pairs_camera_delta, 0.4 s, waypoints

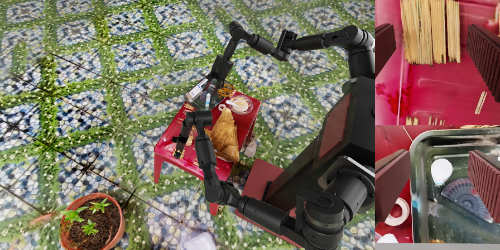R 129 -191 1370, -33 72 61, -67 -64 38, 50. L -44 149 1290, -14 49 86, 35 -79 51, 62. Camera 1192, 1 -53 -85

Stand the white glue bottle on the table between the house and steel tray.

R: position x=+1 y=+13 z=+24 rotation rx=+0.0 ry=+0.2 rz=-0.2 grip=-28 | L: position x=+26 y=-63 z=-30 rotation rx=+8.1 ry=+8.2 rz=+19.3 grip=-5
